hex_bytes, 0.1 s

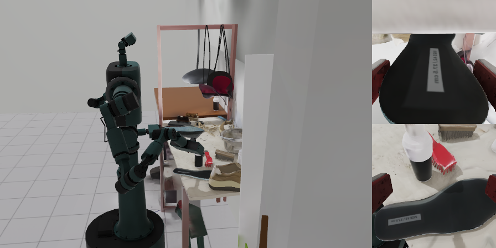R 48 721 1548, 39 63 67, 86 0 -51, 80. L -117 821 2136, 99 -4 17, -17 -1 99, 67. Camera 855, 0 34 94, 100 0 0

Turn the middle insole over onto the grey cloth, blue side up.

84B7CE86688580B77E1BC8317FE7FF800800800B17
